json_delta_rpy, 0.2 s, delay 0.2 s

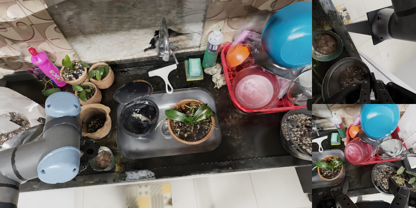R 373 -373 414, 45 -3 -89, 0 -100 3, 87. L 227 355 211, -37 32 -87, -86 24 46, 7. Camera 154 6 895, 41 7 -91, 3 -100 -7

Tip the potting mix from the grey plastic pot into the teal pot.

{"left": {"position": {"x": 1.4, "y": -5.5, "z": -9.7}, "rotation": {"roll": 4.6, "pitch": 1.0, "yaw": 0.1}, "grip": 0.00}}
